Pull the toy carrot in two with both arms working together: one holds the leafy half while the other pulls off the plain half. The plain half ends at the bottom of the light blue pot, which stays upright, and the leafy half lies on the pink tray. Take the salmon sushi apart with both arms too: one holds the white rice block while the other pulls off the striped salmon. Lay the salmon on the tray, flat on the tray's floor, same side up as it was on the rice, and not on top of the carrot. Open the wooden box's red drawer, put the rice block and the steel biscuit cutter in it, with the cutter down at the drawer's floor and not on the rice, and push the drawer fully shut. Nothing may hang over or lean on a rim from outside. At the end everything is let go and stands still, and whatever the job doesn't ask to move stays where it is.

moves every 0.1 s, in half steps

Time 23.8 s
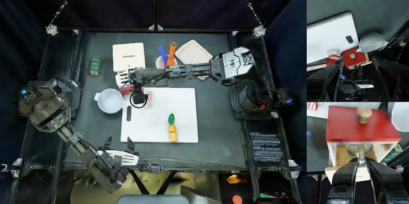C571 R474699349475588540405485472012 L467698280492568573403477511055

R507542531500500494490
R509546531500502494490
R509542525502502493490
R510536522502504493490
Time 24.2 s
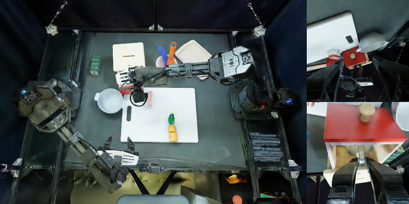C571 R473701351474588539405485472012 L467698280492568573403477511055

R511532516500502494490
R510530512500502494490
R509528510500502494490
R508528506500502494490
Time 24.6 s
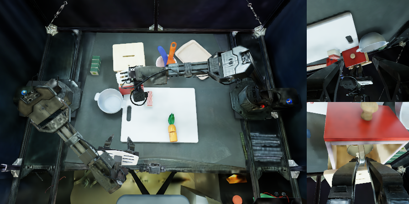C571 R474702353475588540405486472012 L467698280492568573403477511055

R507524504500502494490
R506516498
R503510495
R501504496
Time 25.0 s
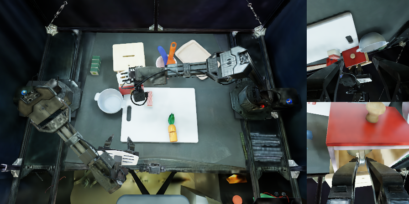C571 R475704354477589540404488473012 L467698280492568573403477511055

R501502496
R501502496
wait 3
R499500498498500501514
R499500498500500500514
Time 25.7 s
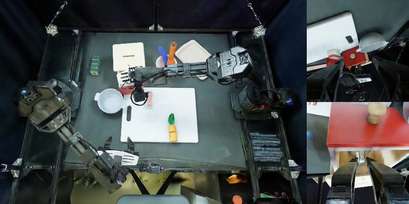C571 R475705354478589540404488473018 L467698280492568573403477511055

R500500500500500500511
R500500500
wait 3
R501490496
R504480491
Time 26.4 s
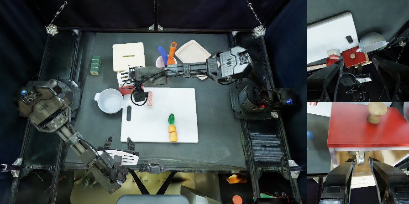C571 R475705354478589541404489473024 L467698280492568573403477511055

R511456478
R514430467
R516410460
R519406457
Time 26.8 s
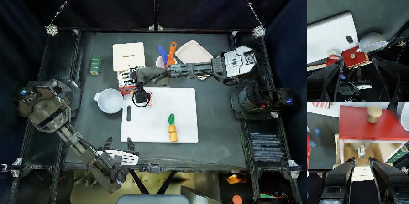C571 R478697349480589541404491473024 L467698280492568573403477511055

R541438429496504493521
R562470400493512481521
R570516383486526481512
R569544381484536486500
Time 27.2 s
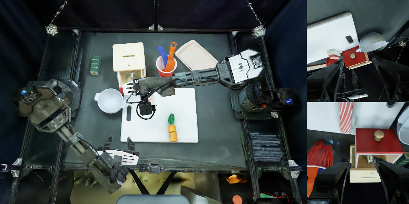C571 R489695333493592538401499486044 L467698280492568573403477511055

R553546415487528491500
R541540445493516489500
R522522473496508493500
R510510491
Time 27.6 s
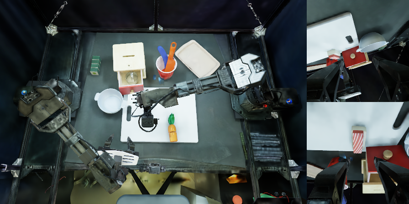C571 R495700324501594535400502496044 L467698280492568573403477511055

R503506497
R503506497
R503506497
R501506498
R501504498
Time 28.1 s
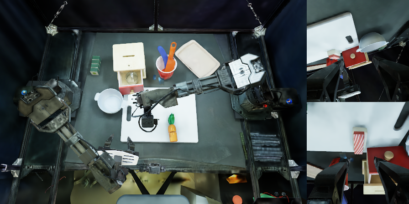C571 R495701324502594534400503497044 L467698280492568573403477511055

hold
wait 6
R501512504
R504526507501502502500
R507544517
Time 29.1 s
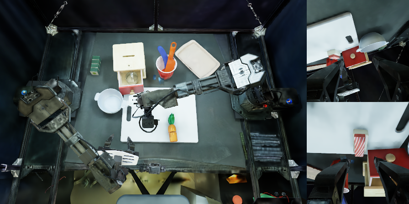C571 R496704324502594534400503497044 L467698280492568573403477511055

R506554523502504499500
R505554526
R503552532
R502538529
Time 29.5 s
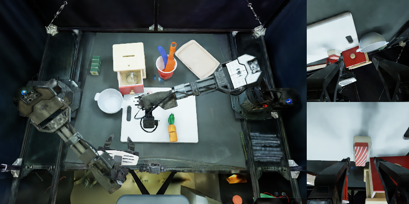C571 R496712326502594534400503497044 L467698280492568573403477511055

R503526524
R503514518
R504508513
R504504513
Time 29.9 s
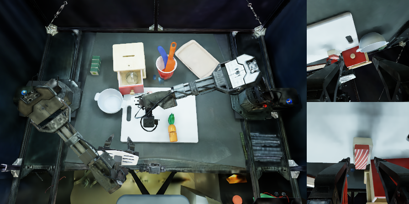C571 R497714327502594534400503497044 L467698280492568573403477511055

R502504514
R502502514500504500460
R503504512500504500460
R503502510500502500471
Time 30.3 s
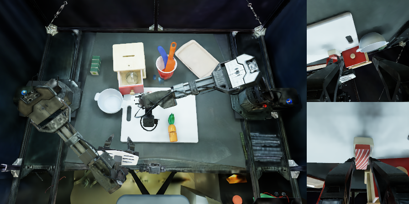C571 R497715327502594534400503498025 L467698280492568573403477511055

R502500506500502500477
R502502506500502500477
R502502506500502500477
R504494505
R505486505
R510462499 L515502510501502498500
R515440494 L531504523501504496500
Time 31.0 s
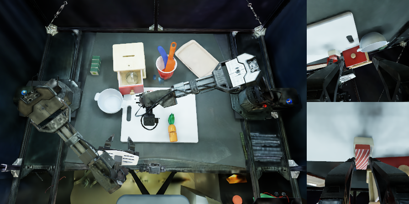C571 R498713329504594535400504500024 L468698280494568573403478512055

R531428491491504498490 L563504549504510493500
R545430492481508497490 L592506576508512490500
R543452497458514505490 L606500599513514488500
R533474499442522516490 L611492608515516488500
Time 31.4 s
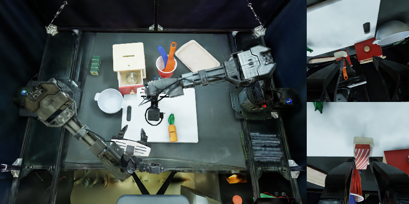C571 R506706329507598519400506507024 L484698292504565575403484519055

R516484500440526529490 L604482606515516488500
R504486493441528535490 L599472601515516488500
R500488485456522529490 L573474577512512490500
R500488484470516521490 L551480557509510493500
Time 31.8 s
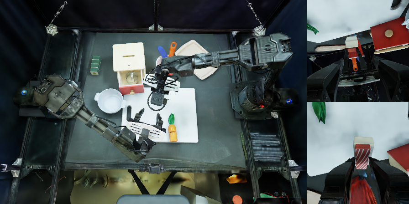C571 R508706330493599489403496524024 L499694307514559579404489526055

R500488484485506512490 L524486529503506495500
R495488483494500508490 L510492514
R494488487497498505490 L502492508
R493488489 L500490506
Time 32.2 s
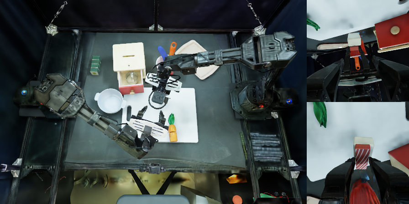C571 R509706330490598485404494527024 L501694309516558580404490527055

R495488489 L500490506
R495488489 L500490506
R495490489 L501490504
R495494491 L501494504
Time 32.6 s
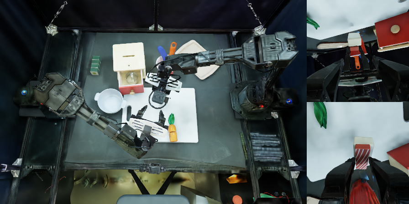C571 R509705329489598484404493527024 L501693309517558580405490528055

R496496495 L501496502
R496496495
R496496495
R497496497
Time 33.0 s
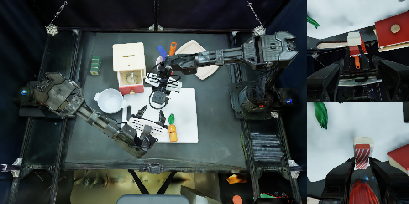C571 R509704329489598484404493527024 L501693309517558580405490528055

R498496499
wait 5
L502508508
L505516517
L511530532
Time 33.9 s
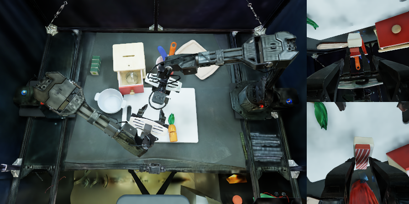C571 R508704329488598484404493526024 L502695311517558579405490528055

L514542544498500499500
L515546548
L513548548
L512542542
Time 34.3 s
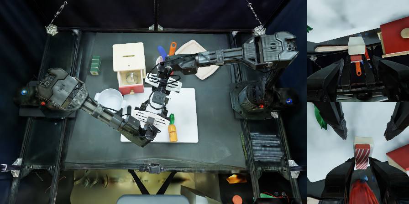C571 R508704328488598484404493526024 L505700319518559578404492528055

L508542535
L505536526
L503532518
L500526506
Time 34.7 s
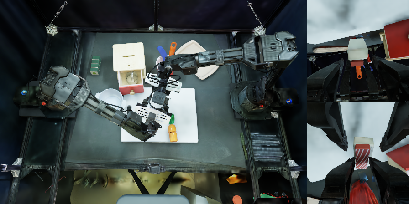C571 R508704328488598484404493526024 L506703324518560578404492528055

L497524503
L498520501
L498520501
L498520501
L498520501
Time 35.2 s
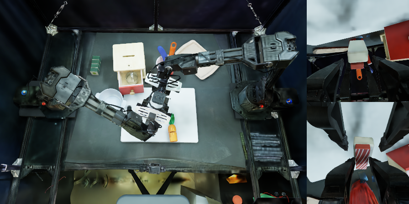C571 R508704328488598484404493526024 L506704324518559578404492528055

L498514501
L498508499
L498504499
hold
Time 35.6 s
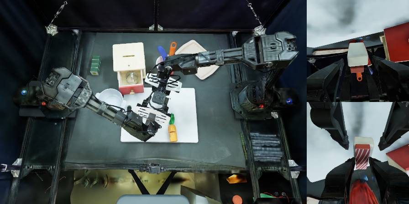C571 R508704328488598484404493526024 L506705324518559579404491528055

hold
hold
hold
L500500500500500500460
L501502502500500500460
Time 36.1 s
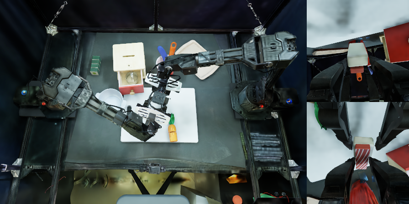C571 R508704329488598484404493526024 L506705324518559579404491528040

L500500500500500500460
L500500500500500500463
L502498499500500500463
L500500500500500500463
R501494504
R504488507
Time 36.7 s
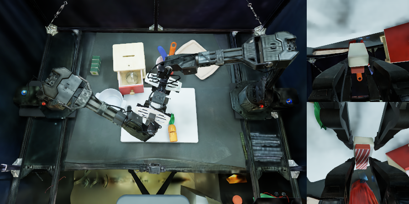C571 R508704329488598484404493526024 L506705324518559579405491528037

R508474514
R513460523
R516450527 L497506497
R515450533 L496508495
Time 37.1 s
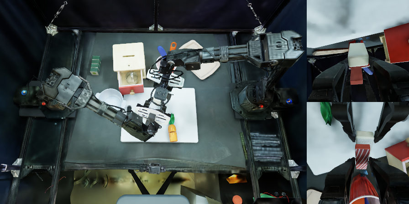C571 R510697331489598484404493525024 L506706324517559579404491528037

R557464534499516488490 L495512491
R598476533496530476490 L493514483498500499490
R624492545495554468490 L490472494487494491490
R629502560499570467490 L487428506478488487490
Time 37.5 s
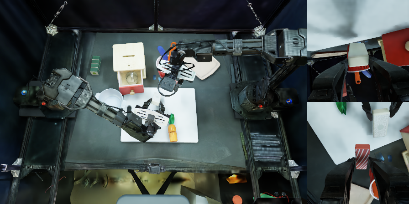C571 R525692337497599484412505546024 L504706323516562577404493526037

R605506579501582475490 L484392523470482483490
R581508590505588480490 L480376539468478482490
R557508601507592488490 L466382549463476485490
R543510604506594490490 L456388550459478488490
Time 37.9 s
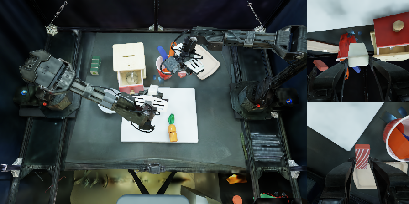C571 R537691352498599488450509586024 L499688329512575565401504514037

R536510608506594492490 L443406551453478494490
R533512611506594492490 L435420549448478500490
R537518604505592486490 L433446543443480505490
R542522598501590481490 L434464539440482508490
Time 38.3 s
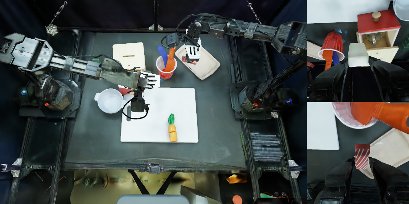C571 R543691369498600493507507600024 L488677337503592539400504500037

R559536573493586469490 L438482530438484509490
R576548550489582460490 L440490525438484507490
R583574515484566450490 L450490520444486501490
R582594490481550447490 L455486519448488493490
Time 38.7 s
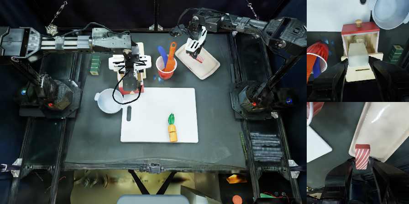C571 R554699376517597485553504585024 L478676343496600505400497491037

R562592483483528461490 L470494510464492491490
R542578486489512476490 L483502505479494491490
R526550495495506489490 L495502495490498494490
R518530499496504493490 L500496494495500495490
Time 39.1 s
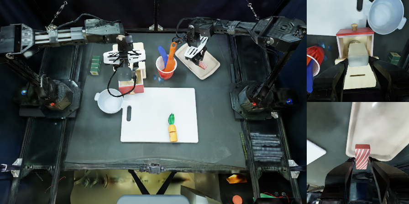C571 R559709374526594478560502580024 L474677344499600493401498488037

R515518500498504494490 L501494496
R516516500498502494490 L501496498
R515514500498502494490 L502494499
R515512500496502495490 L504494499
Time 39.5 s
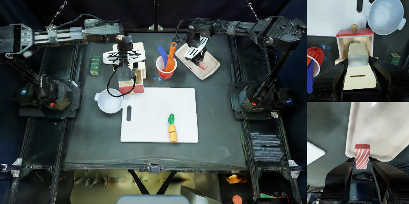C571 R559710374527594478560501580024 L474677344499600492401498488037

R513510501 L502496499
R508506500
R504504499
hold
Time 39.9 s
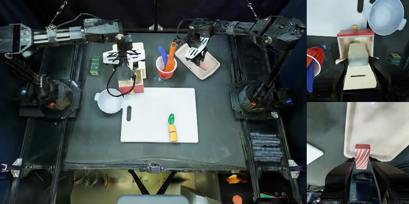C571 R561711374528593477561501579024 L474676344500600492401499488037

hold
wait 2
R498506507 L503516503
R498512515499500502490 L504532505498498499490
R495524528497502503490 L502540506
